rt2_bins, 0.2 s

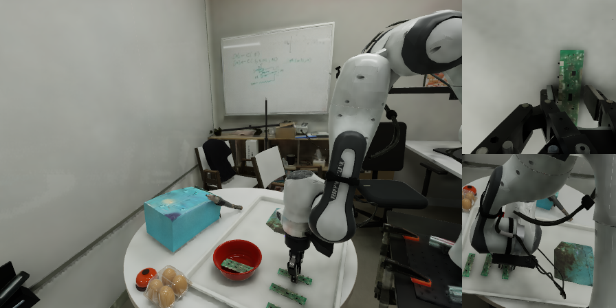R 446 149 19, 0 0 -100, -4 100 0, 39. Camera 302 740 590, 50 -82 -27, -86 -51 -5

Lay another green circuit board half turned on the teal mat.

0 128 128 128 128 128 128 143
